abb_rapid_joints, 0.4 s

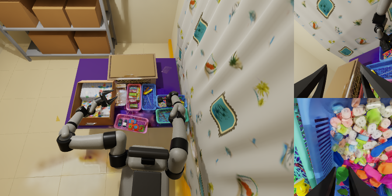R joints -68 -1 -115 -19 39 0 -62, 525 -160 26, -13 0 -99, 99 10 -13, 19. L joints -36 92 -52 -102 28 -67 -9, 414 265 362, 55 -83 8, -54 -42 -73, 52. Camera -118 8 1329, 48 2 -88, 9 -100 2
T_ROB_R: MoveAbsJ [-67.7,-0.8,-114.6,-18.7,39.2,-0.4,-62.0], vmax, fine, tool0;
T_ROB_R: g_MoveTo 19.4;
T_ROB_L: MoveAbsJ [-35.6,92.2,-51.8,-102.1,27.8,-67.0,-8.7], vmax, fine, tool0;
T_ROB_L: g_MoveTo 51.6;

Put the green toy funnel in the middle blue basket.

T_ROB_R: MoveAbsJ [-72.2,1.0,-115.1,-24.3,41.0,1.5,-62.4], vmax, fine, tool0;
T_ROB_R: g_MoveTo 13.1;
T_ROB_L: g_MoveTo 52.4;
